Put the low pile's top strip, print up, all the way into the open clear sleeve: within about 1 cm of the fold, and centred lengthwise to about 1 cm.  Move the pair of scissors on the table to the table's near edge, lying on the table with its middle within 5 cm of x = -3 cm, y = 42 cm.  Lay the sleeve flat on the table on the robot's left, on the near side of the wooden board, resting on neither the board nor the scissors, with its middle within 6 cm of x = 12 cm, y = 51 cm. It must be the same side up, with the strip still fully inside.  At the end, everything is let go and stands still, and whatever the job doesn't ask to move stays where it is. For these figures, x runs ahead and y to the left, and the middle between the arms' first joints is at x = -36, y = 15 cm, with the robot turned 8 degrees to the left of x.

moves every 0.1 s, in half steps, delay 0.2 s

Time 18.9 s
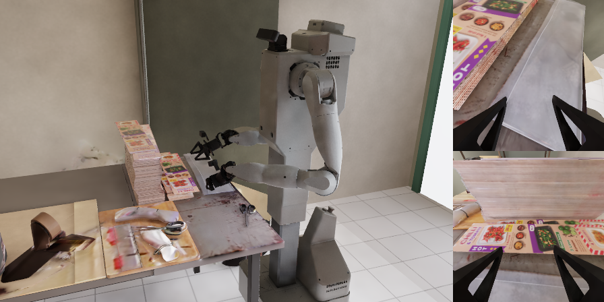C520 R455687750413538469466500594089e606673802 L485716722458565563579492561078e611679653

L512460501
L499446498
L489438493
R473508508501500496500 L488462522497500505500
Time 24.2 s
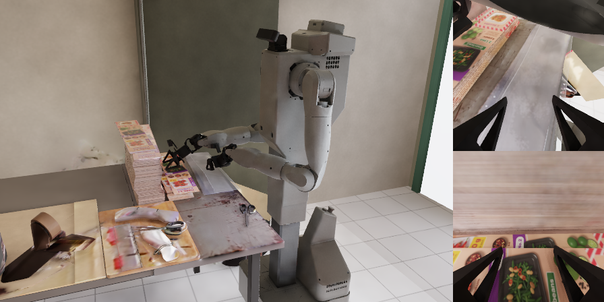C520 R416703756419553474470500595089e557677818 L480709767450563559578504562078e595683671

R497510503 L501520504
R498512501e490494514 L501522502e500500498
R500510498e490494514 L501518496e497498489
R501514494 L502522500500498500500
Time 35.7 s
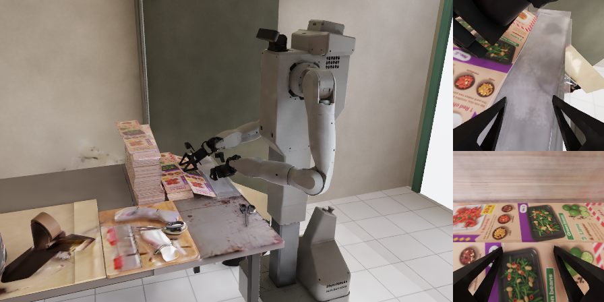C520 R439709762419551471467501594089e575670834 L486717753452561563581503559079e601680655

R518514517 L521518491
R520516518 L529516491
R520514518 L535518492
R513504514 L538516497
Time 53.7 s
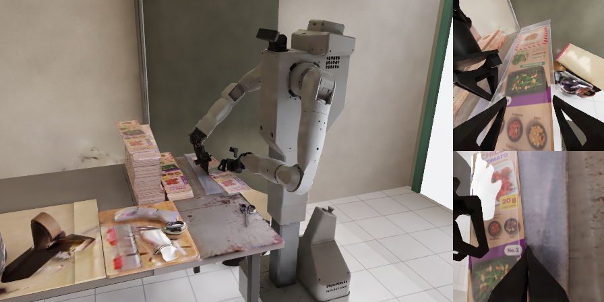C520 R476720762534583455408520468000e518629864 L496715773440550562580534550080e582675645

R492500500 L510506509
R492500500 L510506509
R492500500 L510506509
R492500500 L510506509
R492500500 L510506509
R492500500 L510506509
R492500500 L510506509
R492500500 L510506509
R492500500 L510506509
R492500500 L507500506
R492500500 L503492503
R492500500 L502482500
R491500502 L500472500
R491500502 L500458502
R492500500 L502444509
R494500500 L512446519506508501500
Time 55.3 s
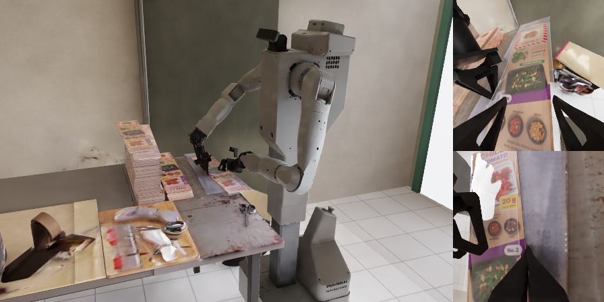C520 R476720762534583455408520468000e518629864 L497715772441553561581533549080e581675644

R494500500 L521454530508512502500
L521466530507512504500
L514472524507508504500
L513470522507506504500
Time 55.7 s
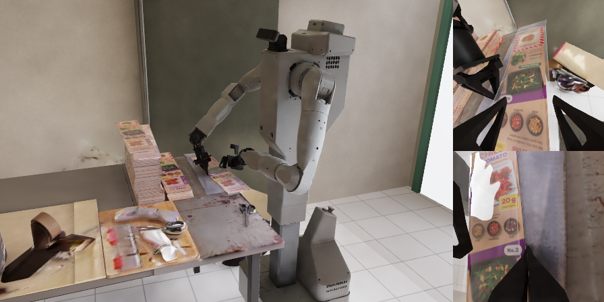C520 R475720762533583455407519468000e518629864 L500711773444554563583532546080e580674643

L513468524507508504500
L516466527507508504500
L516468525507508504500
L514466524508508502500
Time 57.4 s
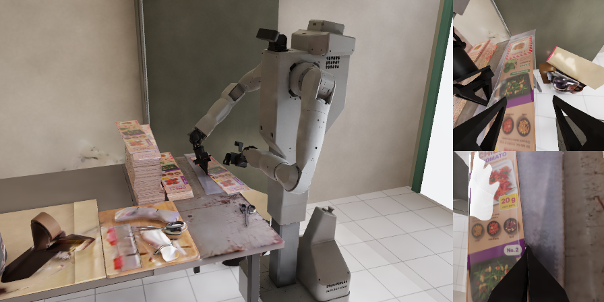C520 R475720762532583455407519468000e518629864 L505708777448552568586532540080e579674642

hold
hold
hold
L496516501
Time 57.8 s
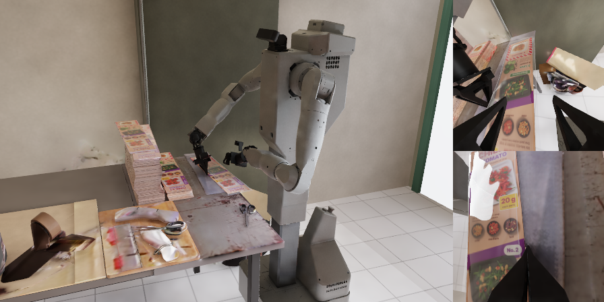C520 R475720762532583455407519468000e518629864 L505707777448552568586532540080e579674642

L489530501
L487542501
L487546501
L487538501
L486532498
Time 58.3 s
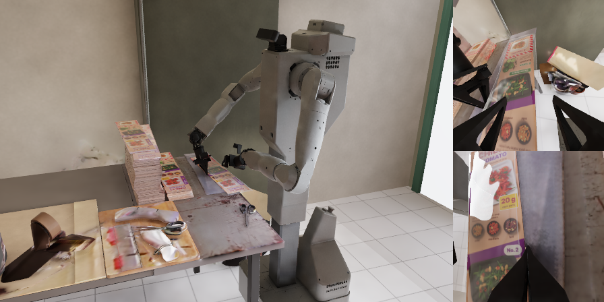C520 R475720762532583455407519468000e518629864 L502713778448551568585533541080e579674643

L485518494
L480508491
L478502488
L474500487
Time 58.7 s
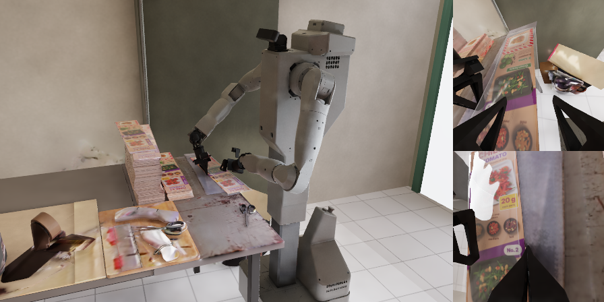C520 R475720762532583455407519468000e518629864 L500717777448551569586533540080e577674644

L480502489
L482504489
L480504489
L477502486
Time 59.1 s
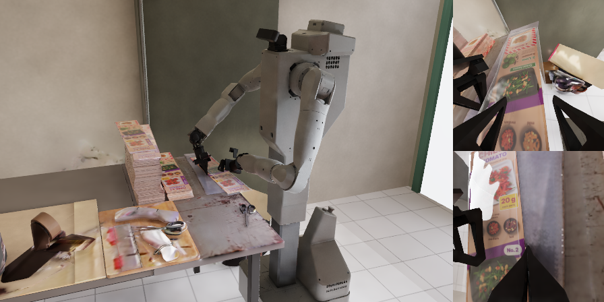C520 R474720762532583455407519468000e518629864 L497717776449551569586532539080e576674644

L473500485
R504500499 L471500482
R504500499 L473500483e502500500
R506500500 L477500486e504502501
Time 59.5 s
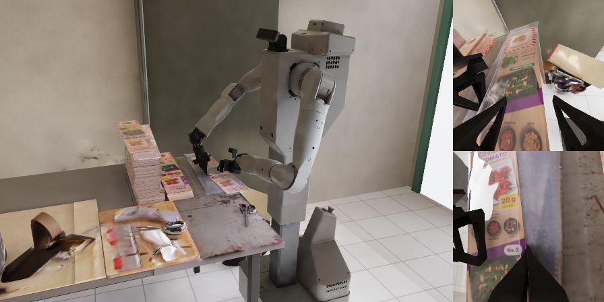C520 R474720762531584455407518469000e518629864 L496717776451552570587531539080e575674644

R506500500 L479500486499494504500
R508500500 L481500487
R508500500 L481500487
R508500500 L481500487
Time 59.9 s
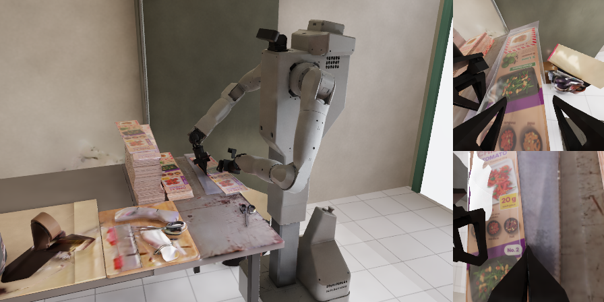C520 R473720762531584455407518469000e518629864 L496717776451551570587530539080e576674644

R506500500 L481500487
R506500500 L482500489
R506500500 L485498492
R506500500 L487498493
R506502501 L487498493
R506502501 L487498493
R506502501 L487498493
R504500501 L487498493
R504502501 L487498493
R506502500 L487498493
R506500500 L487498493
R506500501 L487498493
R506502501 L487498493
R499496498 L487498493
R491492494 L487498493
R476492488 L499498498
R466492481 L512498503
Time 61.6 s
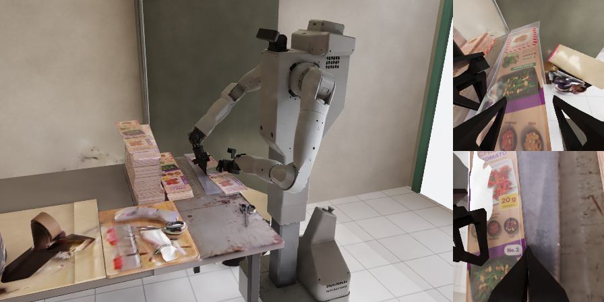C520 R472720763531584456407518469000e517630863 L495717776450551570587531540080e576674644

R457492475 L527500509
R450490471 L543502519501504496500
R454488476497502505500 L544480521501506494500
R463490482496504509500 L542458521502508492500
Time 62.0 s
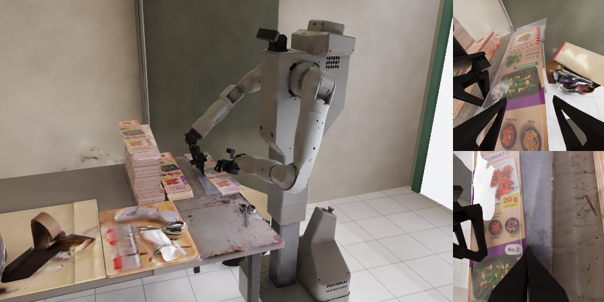C520 R470720760536583457408523467000e515632860 L492717774444550566583536543080e576674644

R472462489496504509500 L538444522504510493500
R475434494496504507500 L534446519504508493500
R470422503496502507500 L537472485505502487500
R468430513498502510500 L542496457507496481500
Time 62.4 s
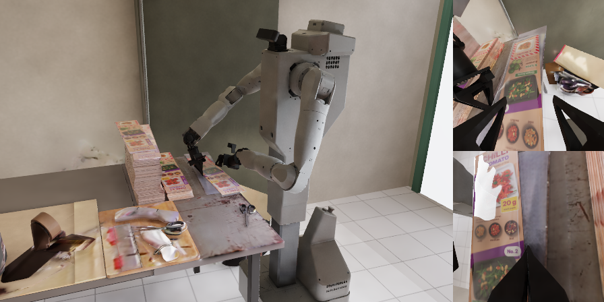C520 R469716758536582456408523468000e514632860 L493707774444550566583536543080e577673642

R468444513498504510500 L544516447503496480500e560498466
R471450532498504508500 L552526451503496480500e564498469
R471450550498502508500 L556518458505496479500
R470452561498502508500 L553510460507498479500
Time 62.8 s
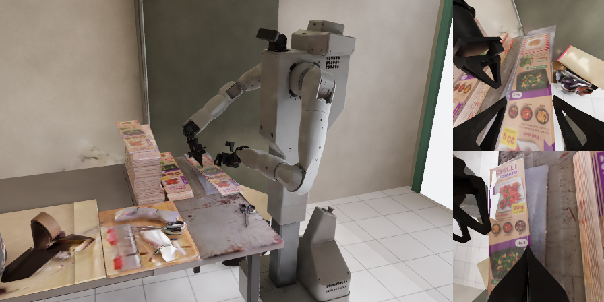C520 R468706762536582456408523468000e514624865 L492705761442553562581530551080e583672636

R469454564500504508500 L547508454507496481500
R472454563500504508500 L545512452507494481500
R475452558498502508500 L548512457507496481500
R472452561498502508500 L552514459507496479500
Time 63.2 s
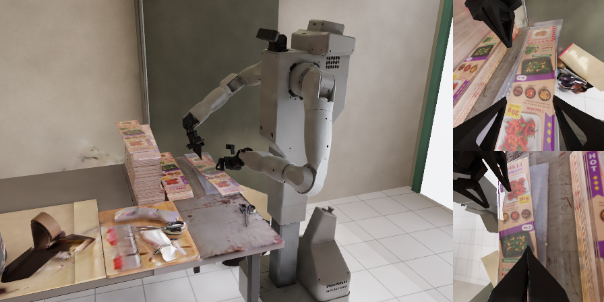C520 R466698775536583456408523468000e516613871 L494705749440555558578522559080e591670630

R472452561498502508500 L548510458507496479500e556486475
R474456555498502508500 L545508462507496481500
R475466535498502508500 L547510487508502485500
R477470525498502508500 L548512498508504485500
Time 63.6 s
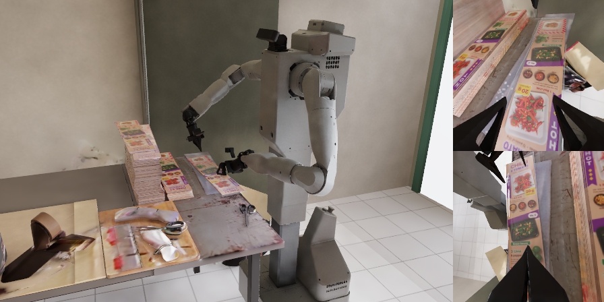C520 R465691788536582456408523468000e519602876 L495705735440559554574515566080e599667625

R479472519498502510500 L542506498507502487500
R478474521498502508500 L538502497507502487500
R474474520498502508500 L539506502507502487500
R474478512498502508500 L538506505507504489500
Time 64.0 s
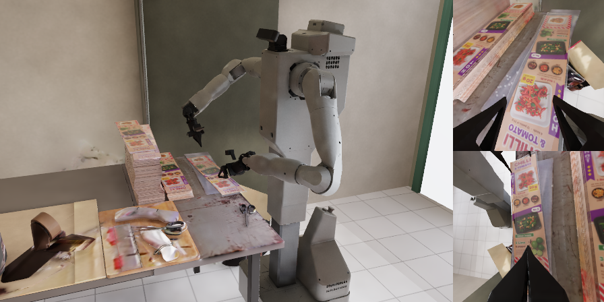C520 R465687794536583457408523468000e520594879 L497706729441561552572511569080e604665622

R477480509498502508500 L538504512507506489500
R478482507496502507500 L536504513507506489500
R478482505496502507500 L534504511506504491500
R477482509498502508500 L536504513506504491500
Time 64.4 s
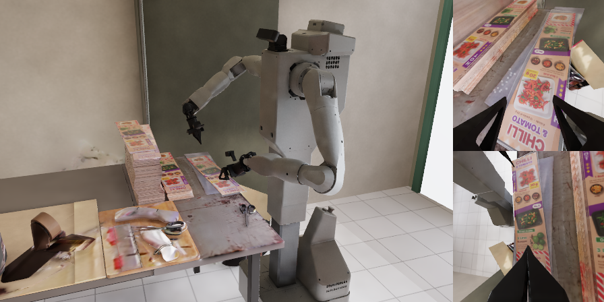C520 R465686796536582456408523468000e521591880 L498706727441562551571510570080e606664621

R478482507498502508500 L537504516509506490500
R477484500498502510500 L534504519508506492500
R479488495498502508500 L531502522506506493500
R479490493496502507500 L532502529506508493500
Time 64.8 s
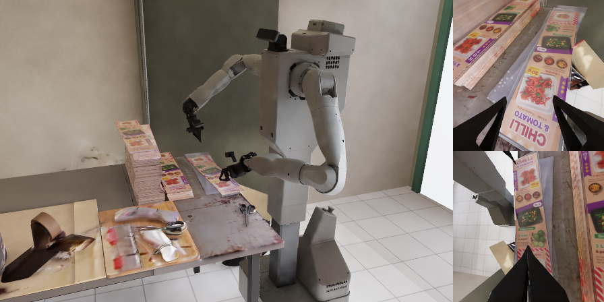C520 R464684799536583457408523468000e521589880 L498707724441563550570509571080e607664620

R480490491496502507500 L533500531508508492500
R480490491496502507500 L532502529508508492500
R480490491498502508500 L532502529508508494500
R483492494499502506500 L524502520505506495500
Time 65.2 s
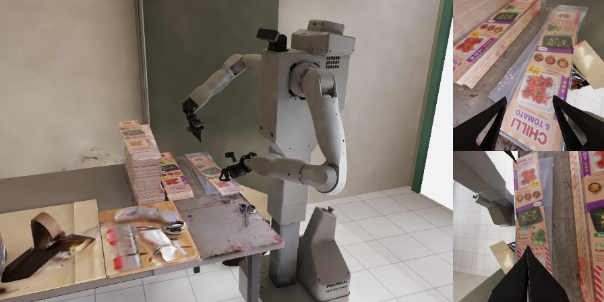C520 R464684799535583457408522468000e521588880 L499707725442563551570507571080e607663620

R488494497 L515502512
R494496499 L505500505
R496498499
R497498497
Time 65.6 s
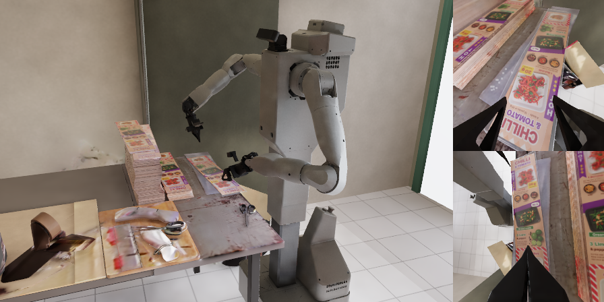C520 R463684799534583456407521469000e521588880 L502707727444563554572505569080e608664620

hold
hold
hold
hold
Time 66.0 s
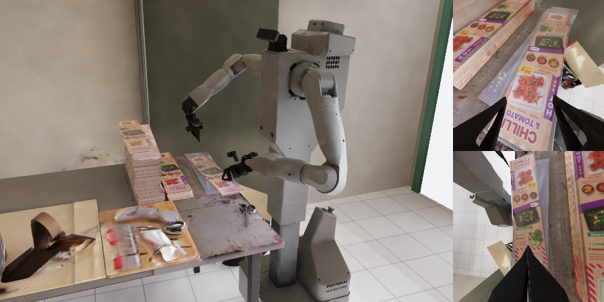C520 R462683798533583456407520469000e521588880 L502707727444563554572504569080e607664620

hold
R500500500500500500540 L494520499
R500500500500500502540 L490542498
R500500500500500500540 L489558493
R502500500500500500540 L487554495
R502500500500500500540 L493536496
R501500502500500500533 L500524494
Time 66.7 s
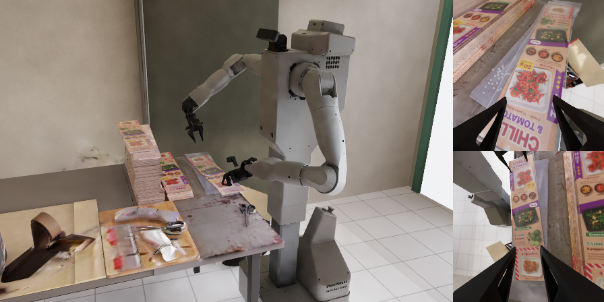C520 R462683798533583456407520469057e521588880 L501716727445563555572503569080e607664621

R502502500500500500517 L506526491
R500500500500500500506 L507530489
R500500500 L490528473497502497500
L476526457495504497500
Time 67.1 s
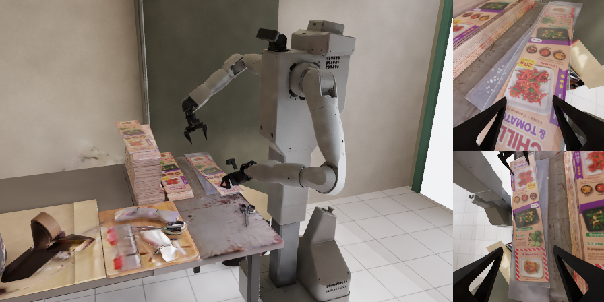C520 R462683798532583456407520469089e521588880 L500717727443560556572504569080e606664621

L467528444493506494500
L459528432491502496500
L457530427491500496500e484488483
L459530428491502496500e486488484
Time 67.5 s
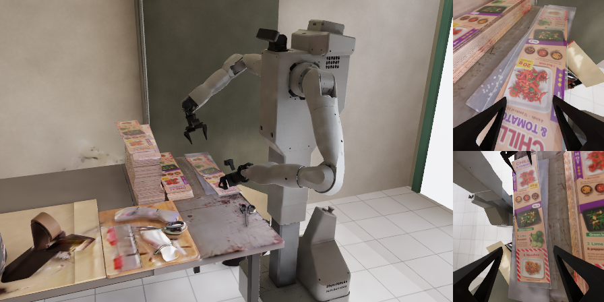C520 R462683798532583456407520469089e521588880 L496717724447559561577502564080e603663619

L466528438491502496500
L473526446491502496500
L473528446490500498500
L483528454493498496500
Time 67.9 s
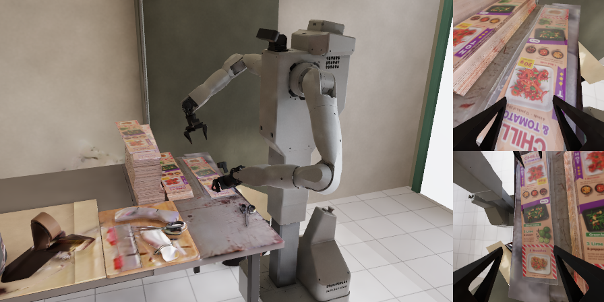C520 R462683798532583455407519469089e521588880 L488717716450559563579503561080e599661616

L489526462493498496500
L492526465493498496500
L491526463493498496500
L489526462493498494500
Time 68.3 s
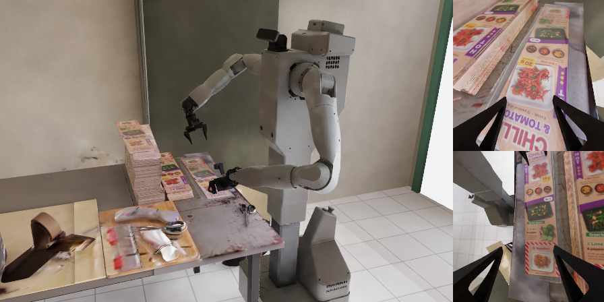C520 R462683798532583455407519469089e521588880 L485717713450559563580504560080e597660615

L489526462493498494500
L489526462491496496500
L492526465493496496500
L498526468493496496500
